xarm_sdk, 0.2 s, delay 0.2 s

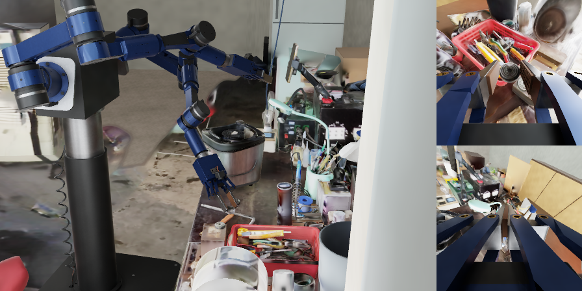R 616 27 515, 64 63 -44, 76 -60 25, 0. L 534 -175 143, 59 -50 -64, -65 -76 -1, 32. Camera 857 -1698 969, -21 90 -37, 97 23 0
right.set_servo_cartesian([615.8, 26.9, 514.9, 150.5, -59.7, 77.6])
right.set_gripper_position(0)
left.set_servo_cartesian([533.7, -174.9, 143.3, -179.4, -50.3, -41.2])
left.set_gripper_position(363)

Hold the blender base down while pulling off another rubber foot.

right.set_servo_cartesian([616.0, 26.8, 514.9, 150.5, -59.7, 77.5])
left.set_servo_cartesian([515.3, -228.0, 123.3, -180.5, -54.4, -46.6])
left.set_gripper_position(231)
